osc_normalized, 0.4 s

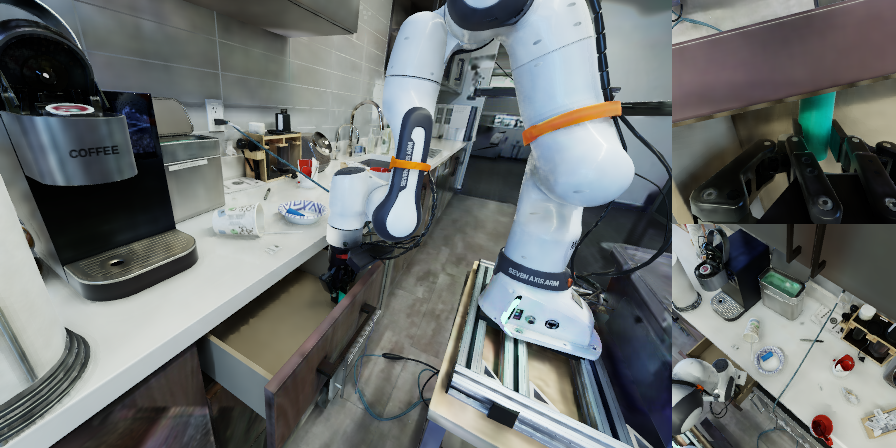R 382 129 -141, -1 0 -100, 21 98 0, 28. Camera 103 649 334, 46 -79 -41, -84 -53 7

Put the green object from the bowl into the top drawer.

[0.006, 0.004, 0.004, -0.006, 0.005, -0.007, 0.06]
